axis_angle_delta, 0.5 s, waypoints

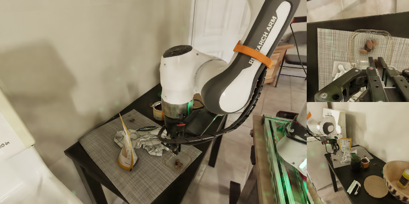R 396 184 88, -2 -2 -100, 28 96 -2, 12. Camera 282 573 542, 38 -76 -54, -91 -42 -4

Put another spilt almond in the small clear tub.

position: -0.2 1.8 -5.2; rotation: 0.56 -0.63 -0.54 1.9; gripper: 0.0
